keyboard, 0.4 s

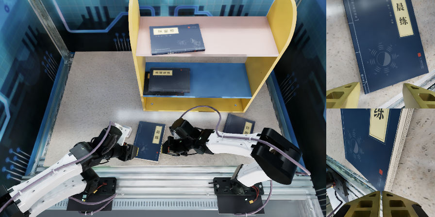R -6 893 301, -67 74 -1, 74 67 0, 0. L -148 870 308, 48 80 35, 85 -33 -41, 45. Camera 945, -1 86 50, 100 1 0

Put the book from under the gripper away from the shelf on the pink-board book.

R> r1 L> d1 f11 q1 l1 x1
